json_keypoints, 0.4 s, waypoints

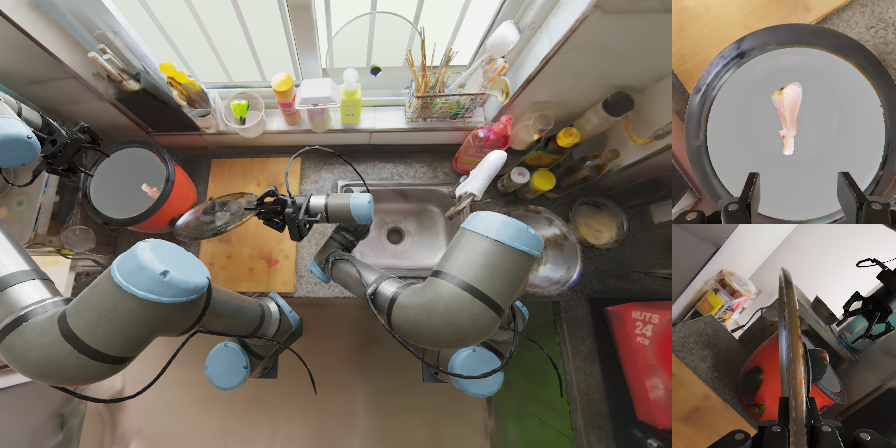R 395 264 274, 3 99 -16, 68 10 72, 14. L 509 671 326, -1 0 -100, -87 50 0, 60. Camera 177 4 998, 24 4 -97, 1 -100 -4
{"right": {"points": [391.7, 145.6, 293.7, 383.7, 262.3, 262.1, 406.9, 265.6, 286.8]}, "left": {"points": [509.2, 670.8, 445.9, 474.1, 690.6, 326.1, 543.0, 650.8, 325.8]}}

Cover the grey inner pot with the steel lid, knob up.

{"right": {"points": [391.4, 145.5, 294.7, 395.8, 262.2, 265.5, 395.3, 265.5, 285.4]}, "left": {"points": [509.3, 670.9, 445.8, 473.7, 690.8, 326.0, 543.3, 650.5, 325.6]}}
